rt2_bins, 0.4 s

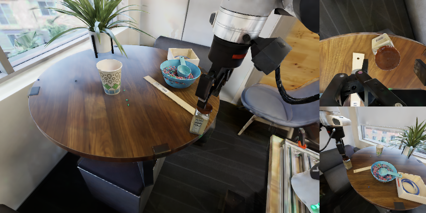R 452 143 133, 0 0 -100, 19 98 0, 72. Camera 414 514 400, 33 -67 -67, -85 -52 10

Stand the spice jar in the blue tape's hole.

0 128 128 128 128 128 128 46
